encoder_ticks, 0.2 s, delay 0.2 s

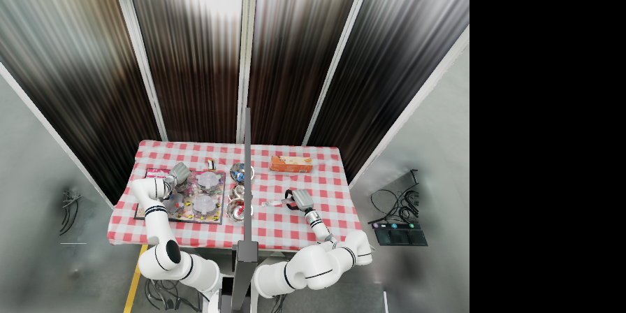R joints 25 -94 10 -60 -96 63 13, 415 -227 75, 7 74 -67, 89 26 37, 24, tips -22 99 110, -39 120 136, -35 88 77, -47 85 61, -66 89 51. L joints -68 -86 42 -68 48 63 14, 495 320 73, 8 16 -98, 81 -59 -3, 91, tips 8 78 134, 22 155 142, 29 86 94, 42 85 73, 60 88 60. Camera -195 20 1352, 56 2 -83, 7 -100 2
2333,976,2160,1365,957,2762,2197,24,-22,99,110,-39,120,136,-35,88,77,-47,85,61,-66,89,51,1275,1065,2530,1276,2591,2767,2206,91,8,78,134,22,155,142,29,86,94,42,85,73,60,88,60

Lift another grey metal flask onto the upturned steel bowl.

2333,976,2160,1365,957,2762,2197,0,-22,99,111,-39,120,136,-35,88,77,-47,85,61,-66,89,51,1275,1067,2527,1277,2587,2779,2209,67,8,78,134,22,155,142,29,86,94,42,85,73,60,88,60
